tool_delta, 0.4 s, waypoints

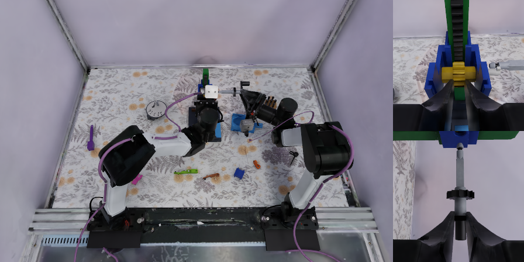R 174 766 619, -86 1 52, -1 -100 0, 16. L 31 763 600, 1 2 100, 100 3 -1, 15. Camera 958, 0 86 51, 100 0 0

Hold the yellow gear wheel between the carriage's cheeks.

R500500500500500500485 L505499491497499496485
